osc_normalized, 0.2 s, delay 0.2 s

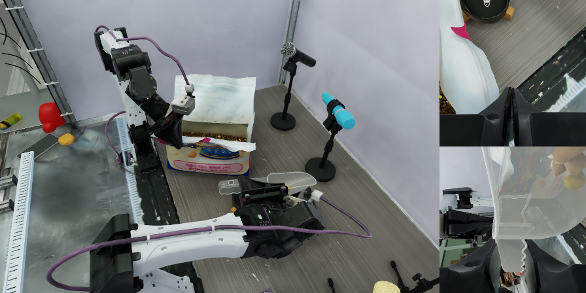R 210 -149 273, 25 94 -21, 4 -23 -97, 26. L 97 39 274, 52 -51 -69, -66 -75 6, 0. Camera 8 -529 843, 24 65 -72, 94 -34 0

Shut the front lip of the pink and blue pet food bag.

[-0.006, 0.000, 0.007, 0.009, 0.005, 0.005, 1.00, 0.068, 0.132, 0.055, -0.003, -0.005, -0.001, 1.00]
